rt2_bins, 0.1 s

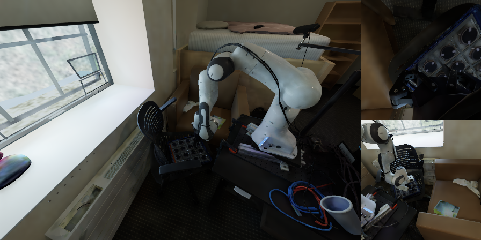R 397 24 -249, -3 -2 -100, -12 99 -2, 79. Camera 117 684 618, 44 -63 -65, -82 -57 0

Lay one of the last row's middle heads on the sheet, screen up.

0 128 128 128 128 128 128 37
